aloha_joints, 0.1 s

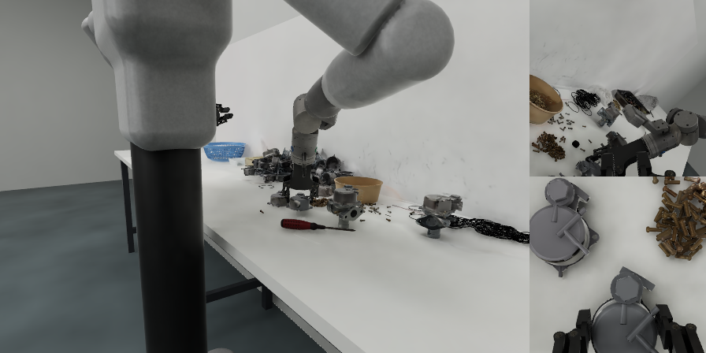R joints 41 34 -83 -102 65 47 -21, 338 32 40, 27 43 -86, 84 -54 -1, 53. L joints -89 102 142 -90 -110 -8 -80, 280 353 259, 59 -80 6, -57 -37 73, 19. Camera -156 -636 259, 49 85 -19, 86 -50 0
[-1.547, 1.775, 2.472, -1.563, -1.921, -0.136, -1.388, 0.26, 0.718, 0.586, -1.444, -1.785, 1.127, 0.814, -0.360, 0.73]

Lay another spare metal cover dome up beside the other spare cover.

[-1.547, 1.775, 2.472, -1.563, -1.921, -0.136, -1.388, 0.27, 0.716, 0.579, -1.460, -1.767, 1.110, 0.806, -0.348, 0.50]
